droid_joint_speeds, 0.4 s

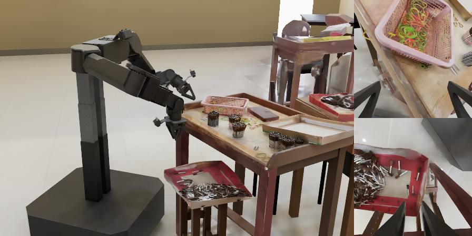R joints -86 31 117 -104 87 26 -59, 399 -125 -22, 1 0 -100, -74 68 0, 23. L joints 17 -36 -43 136 22 80 -67, 368 224 65, 78 -3 -63, 27 -89 37, 99. Camera 998 -1725 695, -33 88 -34, 94 35 0

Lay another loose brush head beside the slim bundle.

[0.30, -0.02, -0.07, 0.27, 0.20, -0.12, 0.06, 0.77, 0.00, 0.00, 0.00, 0.00, 0.00, 0.00, 0.00, 0.01]
